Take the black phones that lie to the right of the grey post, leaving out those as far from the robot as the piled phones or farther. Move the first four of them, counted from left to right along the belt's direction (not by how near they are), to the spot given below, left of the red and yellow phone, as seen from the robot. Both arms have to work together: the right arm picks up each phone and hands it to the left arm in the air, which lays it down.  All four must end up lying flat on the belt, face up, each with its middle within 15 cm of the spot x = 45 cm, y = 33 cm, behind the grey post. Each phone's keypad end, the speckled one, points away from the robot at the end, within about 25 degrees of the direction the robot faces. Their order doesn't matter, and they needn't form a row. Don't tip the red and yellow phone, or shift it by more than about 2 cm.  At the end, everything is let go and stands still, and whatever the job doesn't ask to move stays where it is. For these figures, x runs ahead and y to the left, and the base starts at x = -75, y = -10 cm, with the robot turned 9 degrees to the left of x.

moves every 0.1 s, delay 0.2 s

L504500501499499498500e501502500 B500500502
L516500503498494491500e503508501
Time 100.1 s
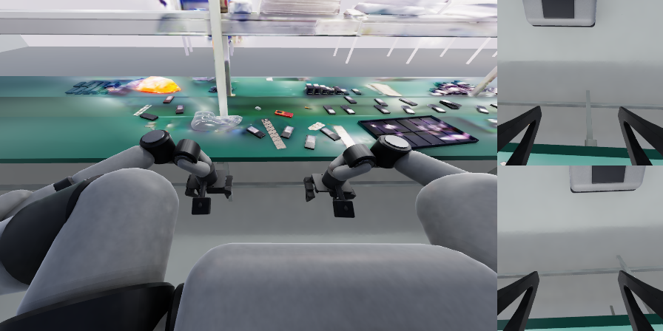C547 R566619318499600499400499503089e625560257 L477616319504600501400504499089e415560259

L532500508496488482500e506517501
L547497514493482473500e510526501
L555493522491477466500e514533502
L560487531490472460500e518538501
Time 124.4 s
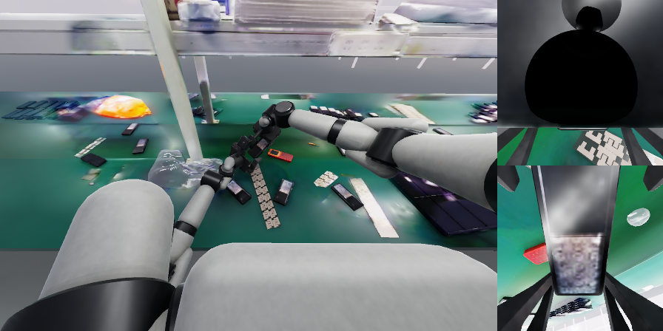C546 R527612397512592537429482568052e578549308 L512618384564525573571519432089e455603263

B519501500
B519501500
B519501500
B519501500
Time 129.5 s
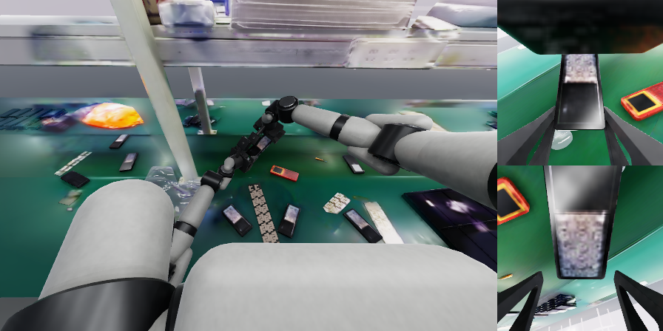C546 R523607401512592536428483567080e569546307 L502619383564525573571518432052e446604263

R507482502
R503491502
R499498500
hold
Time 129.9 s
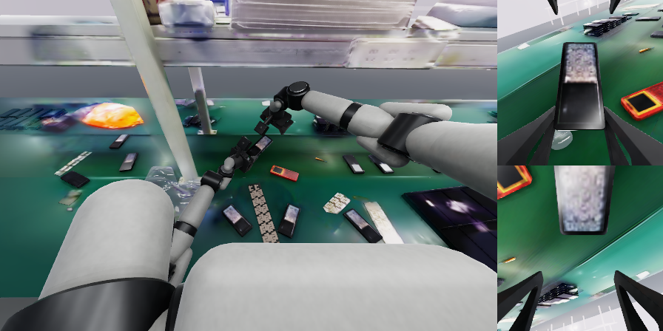C546 R527600402513592537429483568080e571542307 L502619383564525573571518432052e446604263

hold
L492500509500496500490e503500503
L469502532498484500490e513501513
L440506558494469500490e527500526
L419509568490459499490e538496538
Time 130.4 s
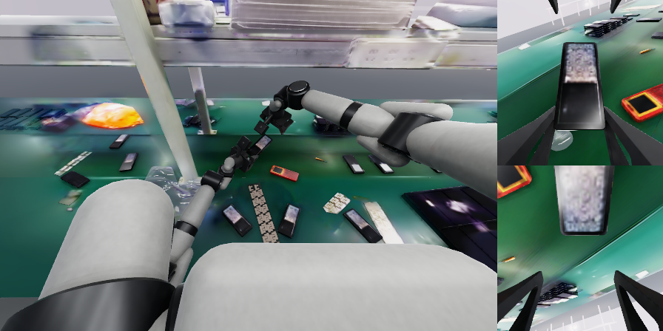C546 R527599402513592537429483568080e571542307 L501620386561525575574517435052e448604264

L423513558487457496490e545490543
L441522538483460494490e547485543
L466529519481467493490e545481538
L490525506483477493490e537481530
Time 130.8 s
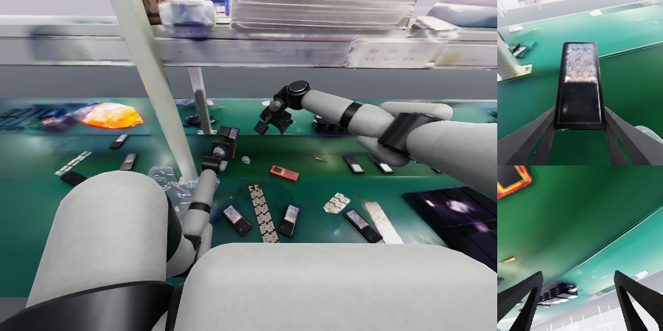C546 R527600402512592537428483568080e571542307 L469627408513539591598508482052e461602277

L503515501488487495490e524486519
L504504501495495498490e511493508
hold
L496501499
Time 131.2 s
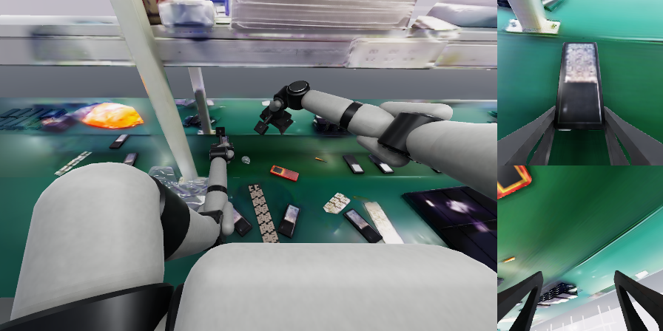C546 R527600402512592537428483568080e571542307 L464636410492557582600499510052e474596287

L496502499
L497501499
L497501499
hold
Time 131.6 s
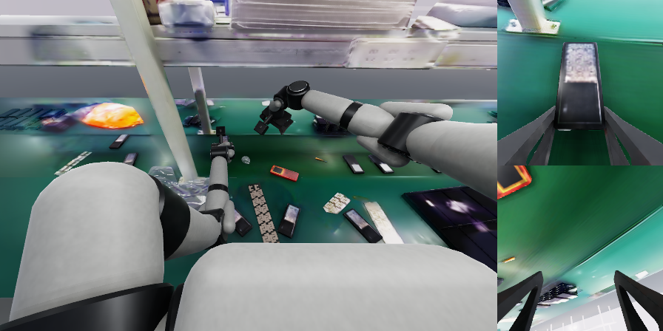C546 R527600402512592537428483568080e571542307 L464636411492557582599499510052e475595288

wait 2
R502502498e503500499
R506509491500497498500e511502496
R511519480499494497500e522504491
R516533464497492496500e531506485
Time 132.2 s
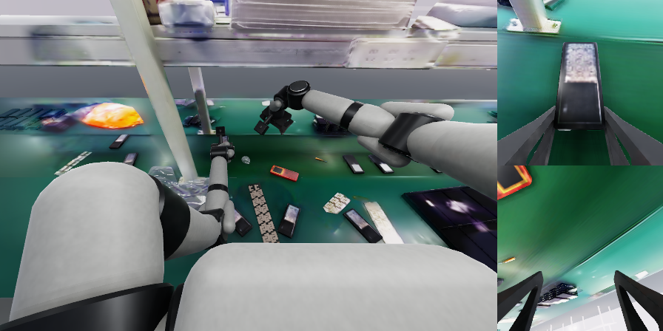C546 R527599402512592537428483567080e572542307 L464636410492557582599500511052e475595288

R520543449494490497500e539505479
R521549434491489498500e542503474
R522552419489490500500e543501469
R519550406486490502500e541498466
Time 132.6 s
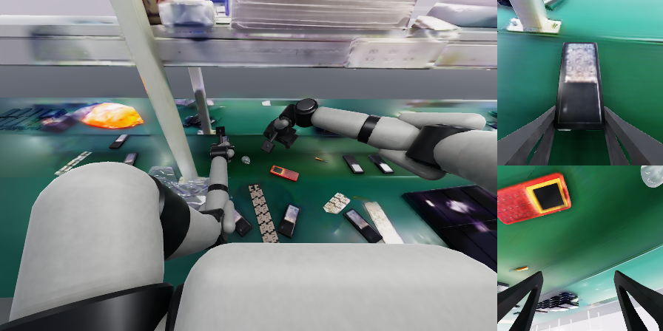C546 R532613385512594532419490558080e584544300 L464636410492557582599500511052e475595288

R516542400484492503500e537495465
R511530404485494504500e531493466
R505520414486496506500e525493470
R503512433489499505500e518493476
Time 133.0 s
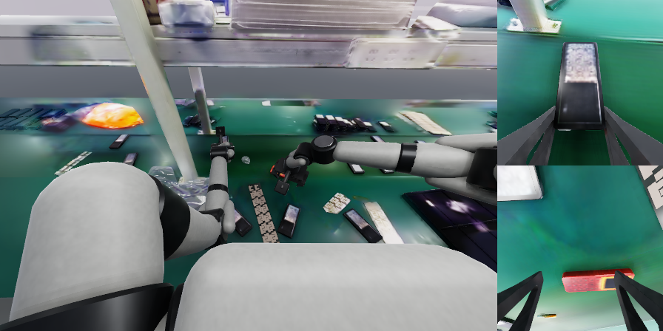C546 R538631346507599513412500547080e599543288 L464636410491557582599500511052e475595288

R503505460494500503500e510495485
R500501486e504497494
hold
hold
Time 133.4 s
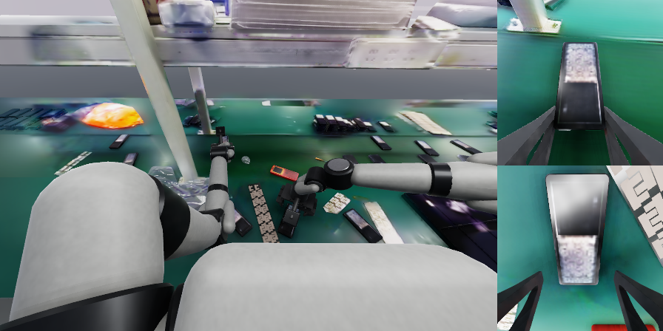C546 R539636322502600499410502544080e605541280 L464636410491557582599500511052e475595288

R499500502
R499500502
hold
hold
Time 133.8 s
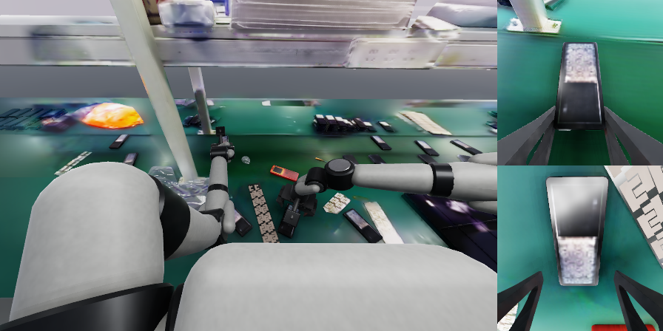C546 R538636322501600500410501544080e606541279 L464636410491557582599500511052e475595288

hold
R502501503500500500493 L501502501
R504503506500499500493 L501504501
R507506508 L501507502
R506506510 L502505504
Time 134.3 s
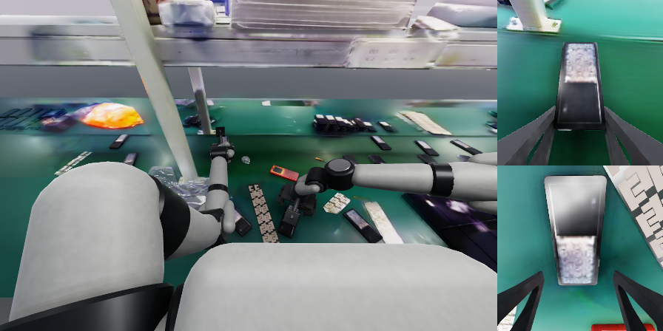C546 R539636322501600500410501544075e606541280 L464637410491558581599500511052e475595288

R503509506 L502504505
R501512502 L503504506
R499511500 L503502506e508495505
R500509500 L503502504e508496504
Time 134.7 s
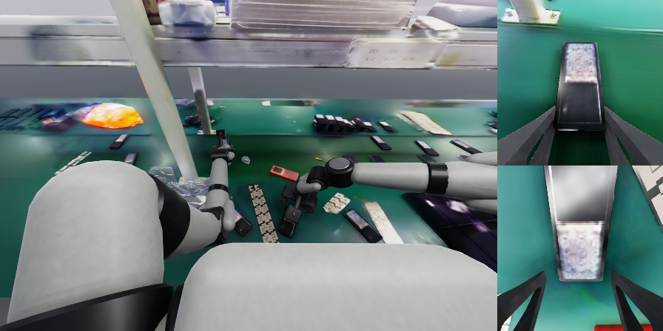C546 R541639325501600500410501544073e605542280 L463641411491558581599500511052e475594289

R500505500500499500460 L505502502501501499514
R500503500500499500460 L505502501500501499512
R500501500500499500474 L505501501500501499510
R500501500500499500482 L505501501
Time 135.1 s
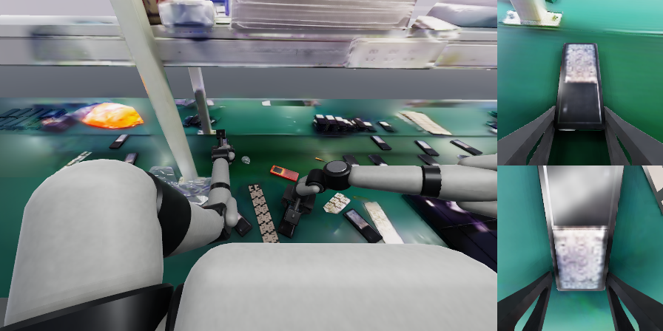C546 R541642325501600500410501544055e605544281 L463641412490557581599501512057e476593290

R500501500500499500482 L504501500
R500501500500500500482 L504502500
R500493500 L504496498
R500486500 L503490496
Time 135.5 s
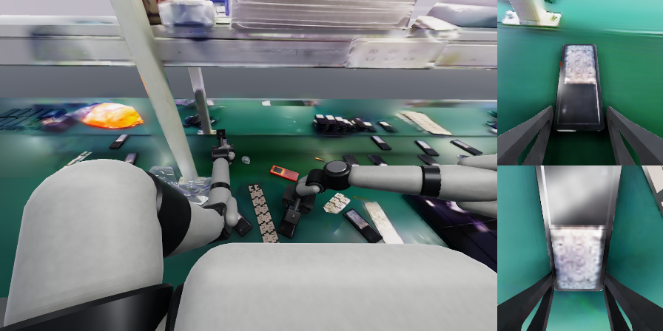C546 R541642325500600500410501544052e605544281 L463641412490557581599501511062e476593290

R499473508502502500490 L505479490502504500500
R498463516505504499490 L508473486504507500500
R496462531510508498490 L511473481505511501519
R494466538513511497490 L513477478506515501519
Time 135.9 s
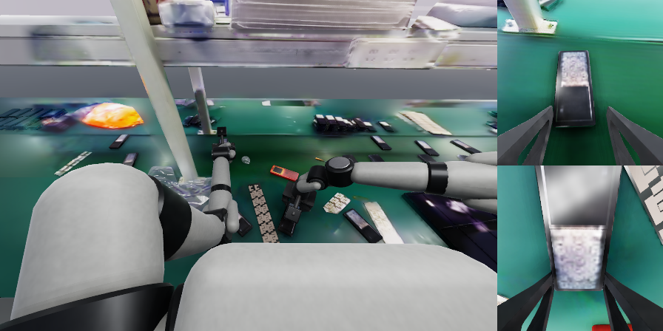C546 R540636327500600501411499545052e605542280 L466634410494555583600500508062e476596287

R492469542514513497490 L517477478507517501512
R487469541514511498490 L516477478507517502500
R490475532511508498490 L513482483505513501500
R494482522507506498490 L510487487503510501500
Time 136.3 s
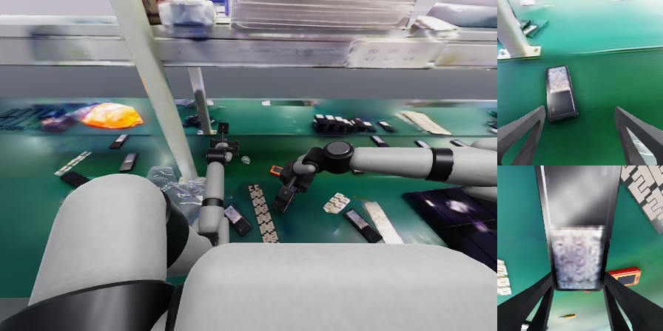C546 R538623342505598519419493559052e604538282 L472623403510547588599502488080e470603276

R497491512503503499490 L505495493501505500500
R498495509 L503497497
R500498510 L502500498
R499498511501501499490 L502500498
